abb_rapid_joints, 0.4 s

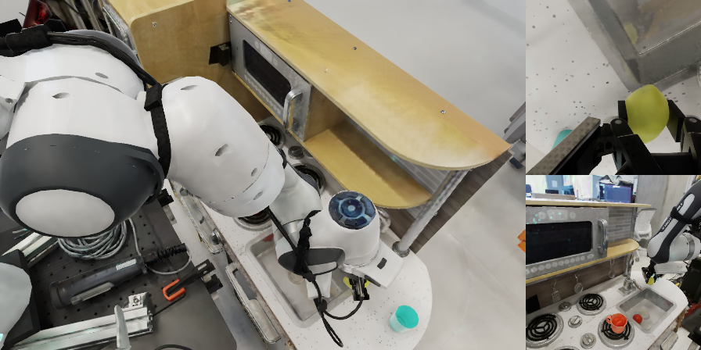R joints -19 64 -3 -90 3 168 3, 653 -269 118, 19 -9 -98, 45 89 0, 40. Camera 329 -398 912, 30 51 -81, 86 -51 0
MoveAbsJ [-19.4,64.2,-3.1,-90.0,3.2,167.6,3.5], vmax, fine, tool0;
g_MoveTo 39.6;

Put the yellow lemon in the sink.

MoveAbsJ [-19.2,62.8,-3.3,-91.7,3.2,167.4,3.6], vmax, fine, tool0;
g_MoveTo 0.0;
